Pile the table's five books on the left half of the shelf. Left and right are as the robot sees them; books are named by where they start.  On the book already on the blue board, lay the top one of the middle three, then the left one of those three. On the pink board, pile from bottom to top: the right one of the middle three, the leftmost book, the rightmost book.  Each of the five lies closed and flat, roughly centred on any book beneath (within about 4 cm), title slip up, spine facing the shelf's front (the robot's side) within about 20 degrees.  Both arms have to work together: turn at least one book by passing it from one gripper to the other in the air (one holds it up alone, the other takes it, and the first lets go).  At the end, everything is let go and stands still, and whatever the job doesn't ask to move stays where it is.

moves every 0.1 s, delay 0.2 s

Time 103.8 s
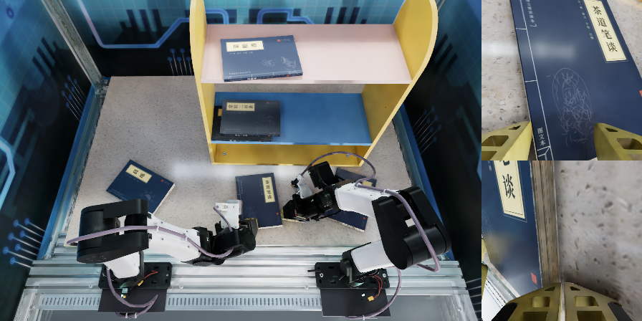C560 R534739341433574494574567497000 L501737338539562569592466479044

R502507496 L530495493496505491500
R502507495 L532494492496505490500
R502507496 L535492492495506489500
R502507496 L537491491495506488500
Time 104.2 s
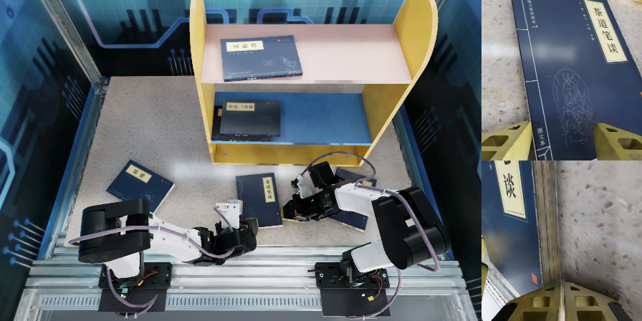C560 R534739341433574494574567497000 L501737338538561569592467479044

R502507496 L537490491495506488500
R502507496 L537491491495506488500
R502507496 L537491491495506488500
R502507496 L537491491495506488500
R502507496 L537491491495506488500
R502507496 L537491491495506488500
R502507496 L537491491495506488500
R502507496 L537491491495506488500
R502507496 L537491491495506488500
R502507496 L536480492495506487500
R502507496 L535469492496506487500
R502507496 L536465491496507488500
R502507496 L537461491496506489500
R502507496 L536461492497506492500
R502507496 L536463491497506494500
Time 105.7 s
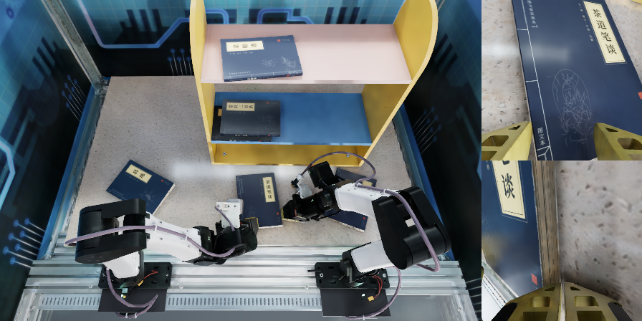C560 R534739341433574494574567497000 L501735338537562569592468479044

R502507496 L535463491497506496500
R502507496 L535464490497505497500
R502507496 L536464490497505499500
R502507496 L536465490497505500500
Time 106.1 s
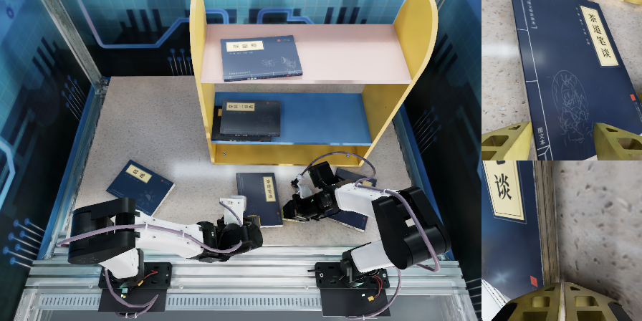C560 R534739341433574494574567497000 L501730338532566568595475479044

R502507496 L536469490497505502500
R502507496 L535475490497505503500
R502507495 L533484490497504506500
R503507495 L529493490496504509500
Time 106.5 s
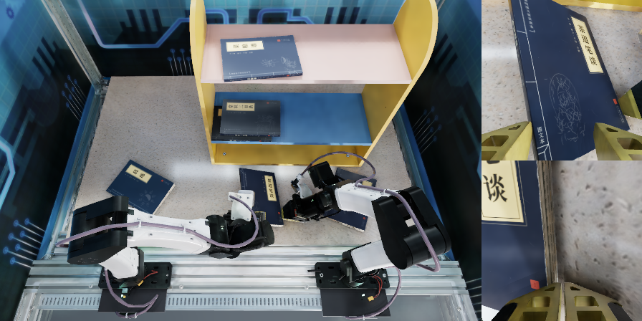C560 R534739341433574494574567497000 L505721338527567569596483479044

R502507496 L527498490496503512500
R502507495 L526501490496503513500
R503507496 L526503491496503513500
R503507495 L524505491496502514500
